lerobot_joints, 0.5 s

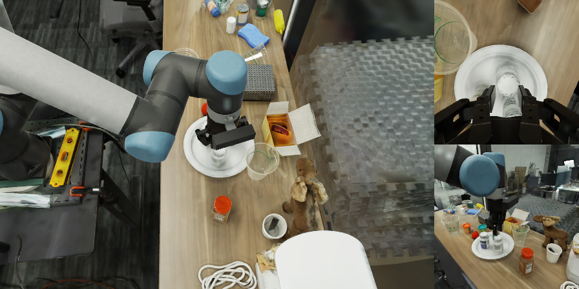R joints -198 -72 100 -118 -90 57, 590 -48 125, -1 0 -100, -97 -26 1, 32. Camera 535 -404 827, 6 44 -89, 100 -7 3
{"j1.pos": -197.8, "j2.pos": -71.7, "j3.pos": 100.3, "j4.pos": -118.3, "j5.pos": -89.9, "j6.pos": 57.2, "grip.pos": 38}

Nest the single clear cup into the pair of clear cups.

{"j1.pos": -195.4, "j2.pos": -68.5, "j3.pos": 95.0, "j4.pos": -117.0, "j5.pos": -93.9, "j6.pos": 40.1, "grip.pos": 38}
